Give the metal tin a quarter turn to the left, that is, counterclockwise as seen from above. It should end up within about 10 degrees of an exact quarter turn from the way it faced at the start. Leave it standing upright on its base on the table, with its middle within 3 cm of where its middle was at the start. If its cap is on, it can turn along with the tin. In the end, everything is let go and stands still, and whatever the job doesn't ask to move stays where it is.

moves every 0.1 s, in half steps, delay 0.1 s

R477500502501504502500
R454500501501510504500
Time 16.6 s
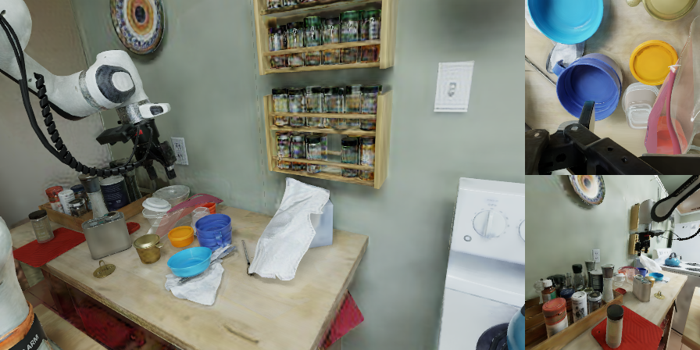C521 R425573455519598498421517559088e378463351

R410502503504520509500
R370504502503528511500
R336508498504534516500
R316510494504538516500
R314516489505540518500
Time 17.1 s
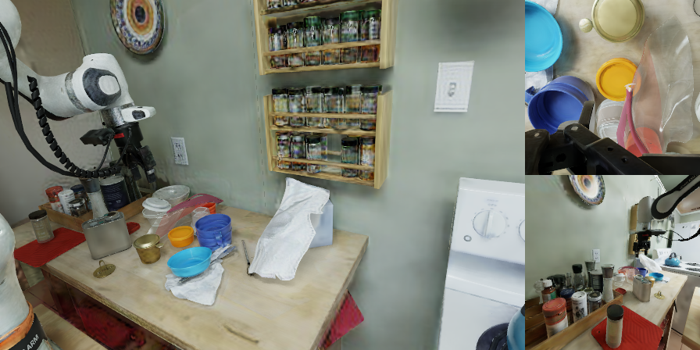C521 R407575458513599498428511569088e377463351

R317522486503542518500
R340528484504540516500
R362532489504536514500
R402528492505528510500
R433524495504520507500
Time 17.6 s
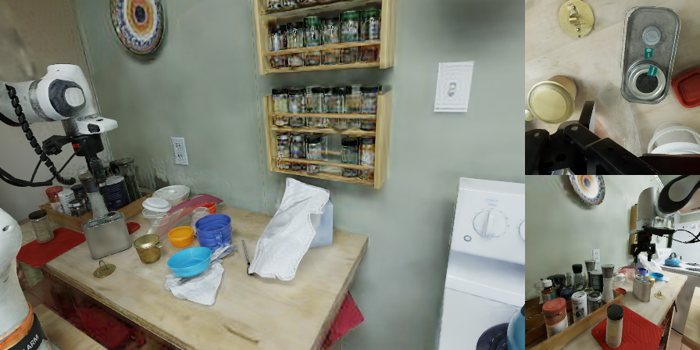C521 R376580457503600498445503583088e373463350

R463516498503514505500
R480510498503510505500
R485506500501506504500
R488504499501504504500
R488504499
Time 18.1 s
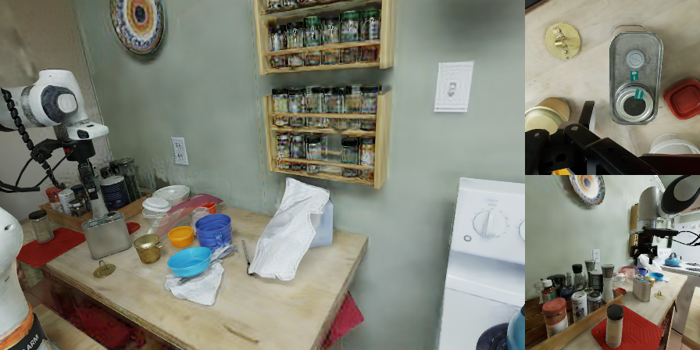C521 R371582457501600499449501586088e373463350

R488502499
R490502499
R494502498
hold
hold
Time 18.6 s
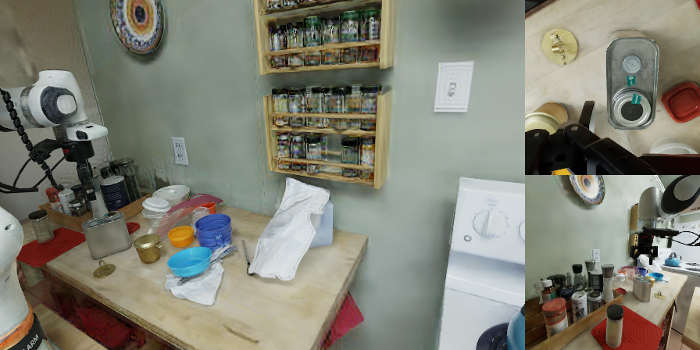C521 R369582457500600499451500587088e373463350

hold
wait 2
R504512499
R508526500
R513556500500496500500
R519582499
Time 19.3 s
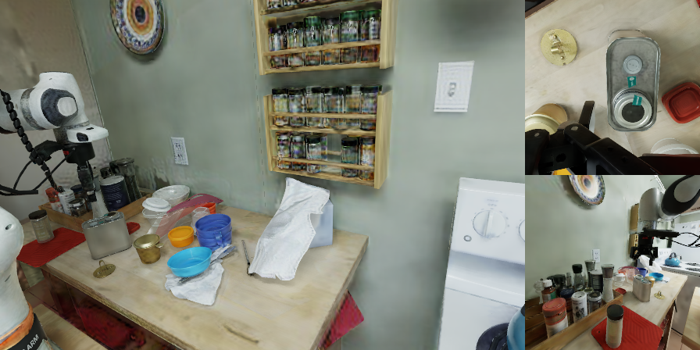C521 R370584457500600500451500587088e373463351

R517606499498494499500
R518618501499494498500
R515612504499494498500
R513600506
R508570507
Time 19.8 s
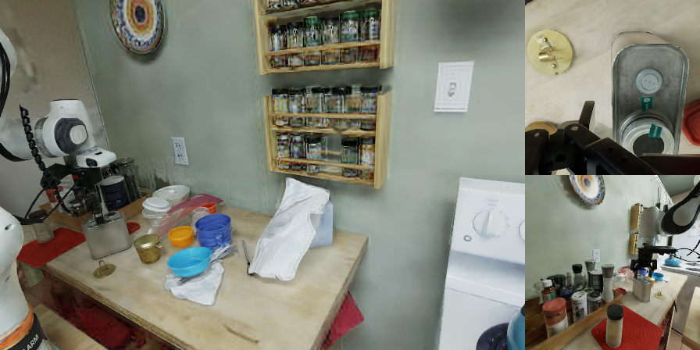C521 R371602456499600501450499587088e378464361

R508544509
R508520509
R510506509
R510500509
R510498509
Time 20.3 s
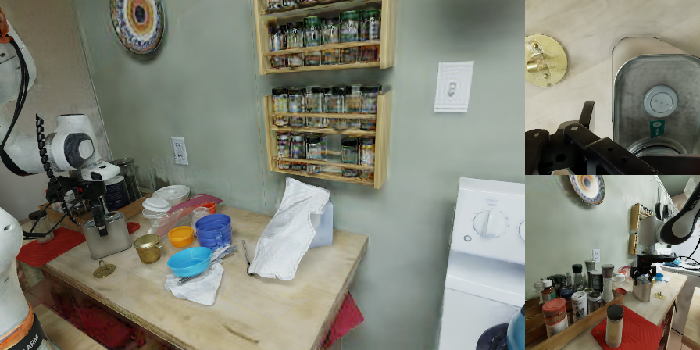C521 R371610455498600500450499586088e381466369

R510498509
R510498509
R508498509
R504498507
R499500504
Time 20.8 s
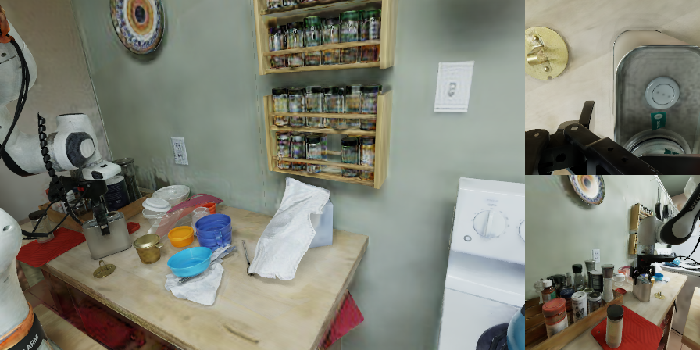C521 R372609456500600500449499586088e381466369

hold
hold
hold
hold
hold
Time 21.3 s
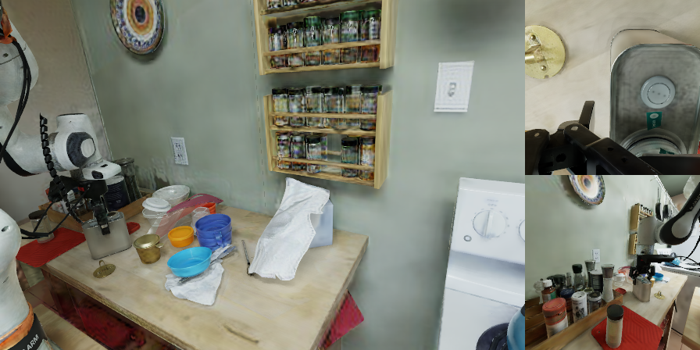C521 R372609457500600500449499586088e381466370

hold
R502498499498500499460
R501498498498500499460
R501496498498500499460
R501496498498500499460
R501496498500500500460
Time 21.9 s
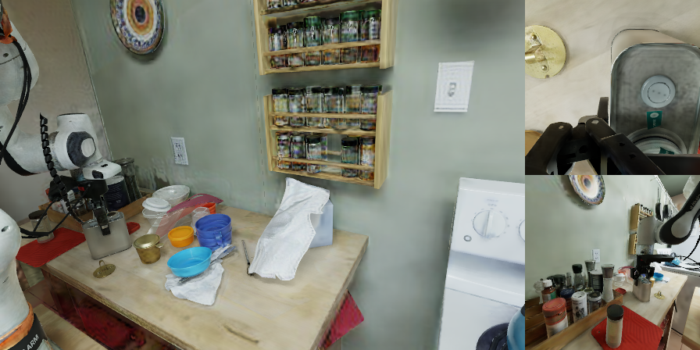C521 R372609457500600500449500586063e382466370

R501496498500500500460
R500490500500500500460
R500484500500500500460
R500478500500486500490
R500472500502474501490
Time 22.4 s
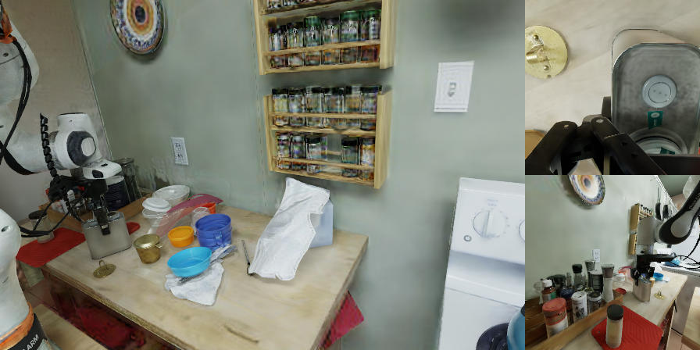C521 R372609457500600499449501586061e381466369

R501474498502448501490
R500474494502428501490
R498480491502404501490
R498482491502390501490
R496486493502378501490
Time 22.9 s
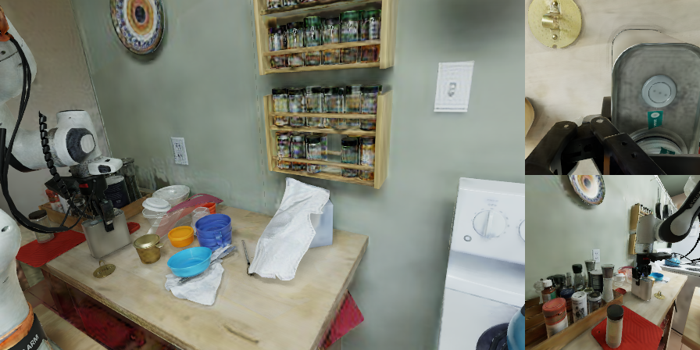C521 R372607457500600499420501560061e381466369

R496486493502372501490
R496488493502372501490
R498488493504376501490
R498490493504390501490
R498490493504402501490
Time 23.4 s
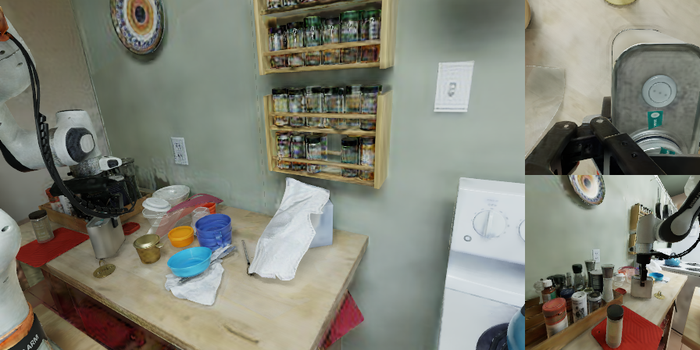C521 R372607457500600498401500488061e381466368

R498496493504428501490
R500500494504448501490
R500506494504468501490
R499512496504482501490
R499514498506490502490
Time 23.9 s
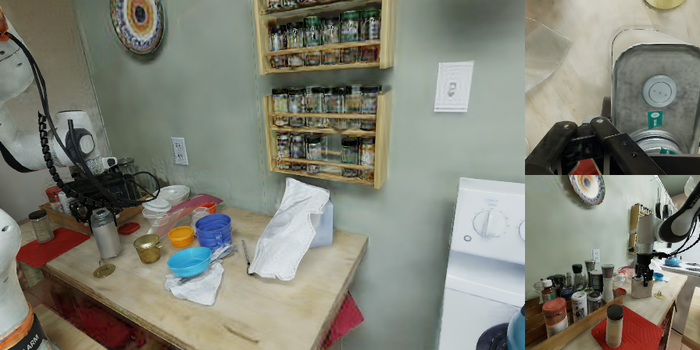C521 R372608456500600498412499452061e381466368

R499514502506492500490
R499510504506492500490
R499506504506494500490
R497506503506496502490
R497506503506496502490
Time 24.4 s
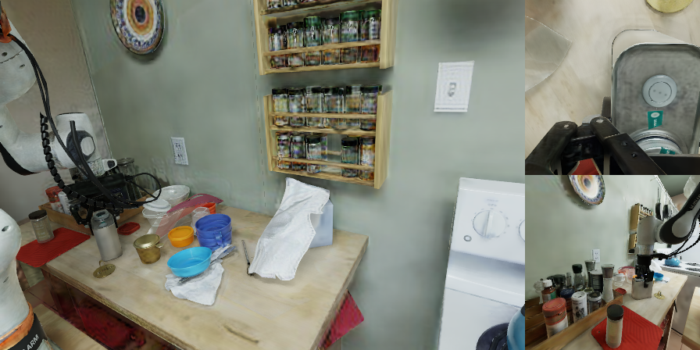C521 R372609456501600497413499450061e381466369

R497506503506496502490
R498506501504496501490
R499504498
R499504498
R499504498
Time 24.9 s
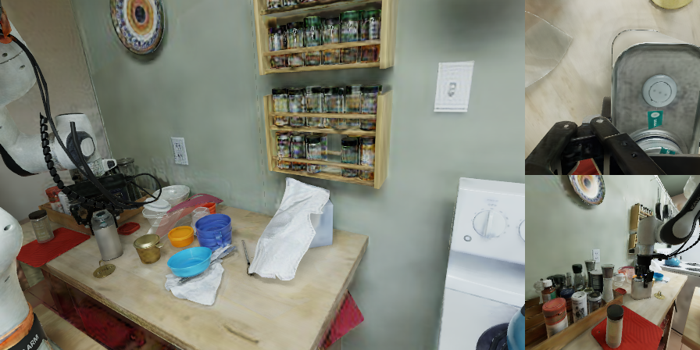C521 R372609456501600499414500449061e381466369

R499504496
R499504496
R499504496502500501527
R499504496502500501527
R499502496502500501527
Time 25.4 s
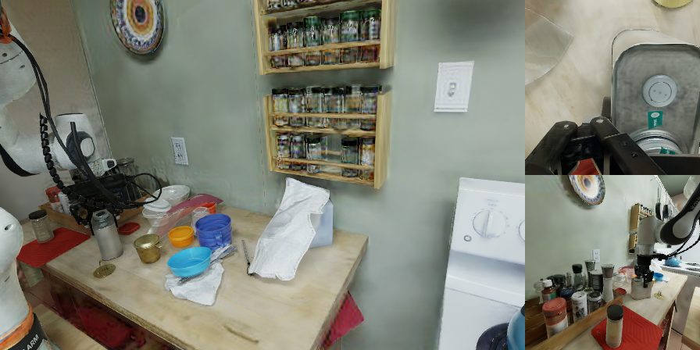C521 R372609457500600500414500449064e381466369

R501500496500500500520
R501476498500500500512
R501456502
R501420502
R500388500
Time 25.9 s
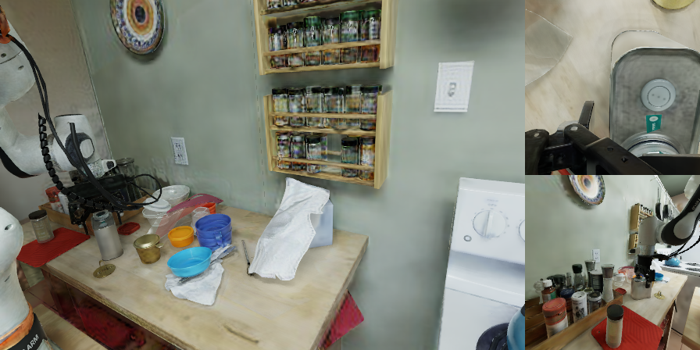C521 R372609456500600501414500448088e381466368

R499368498
R497360495
R495384490
R495412488
R494446486
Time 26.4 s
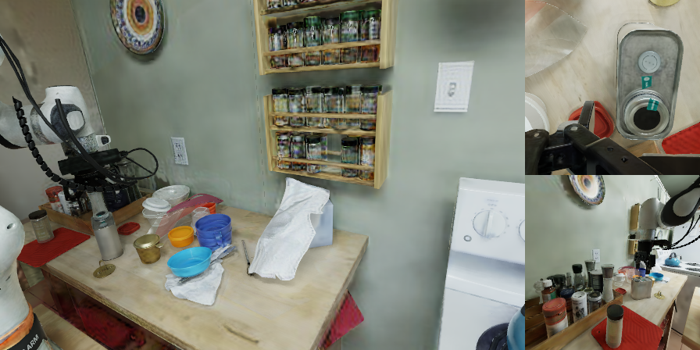C521 R373590458501600502414502448088e375463355

R495470488
R495484490494502505500
R492488491494502505500
R492490491494502505500
R492488493494500505500
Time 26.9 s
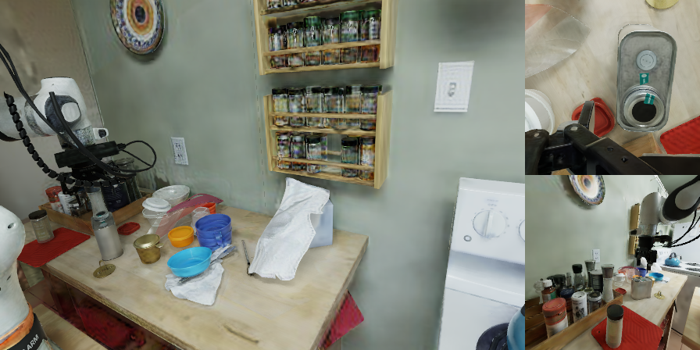C521 R373586457502600502414502449088e374463351

R493488496
R496490499
R498492499
hold
hold
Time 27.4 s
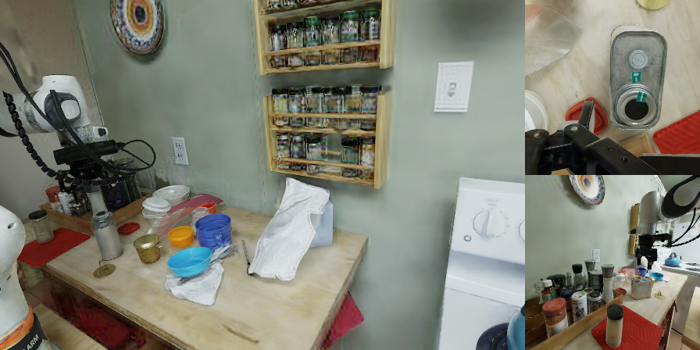C521 R372585456500600500414499448088e374463351

hold
hold
hold
hold
hold
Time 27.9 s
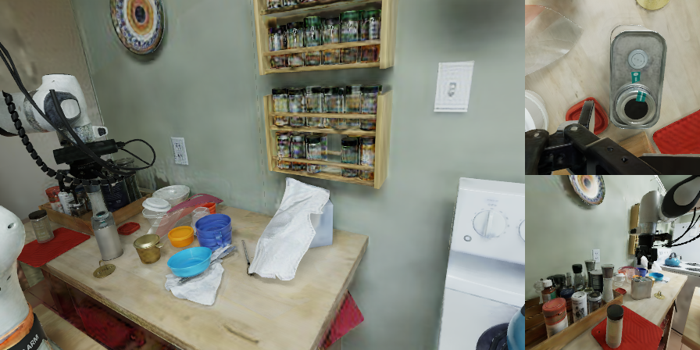C521 R372585456500600500414500448088e374463350

hold
hold
hold
hold
hold
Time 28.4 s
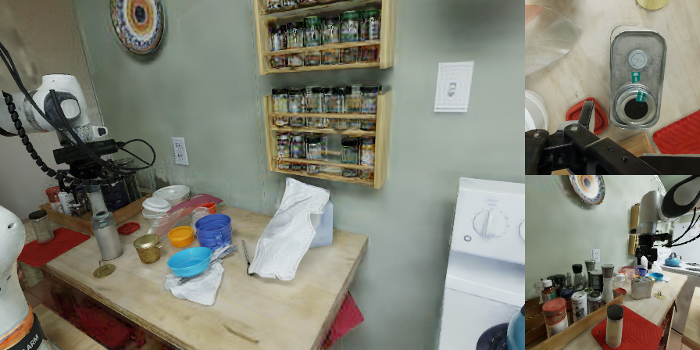C521 R372585456500600500414500448088e374463350

hold
hold
hold
hold
hold
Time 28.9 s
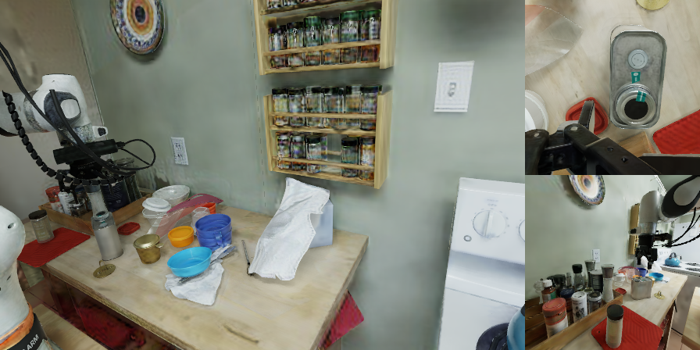C521 R372585456500600500414500448088e374463350

done
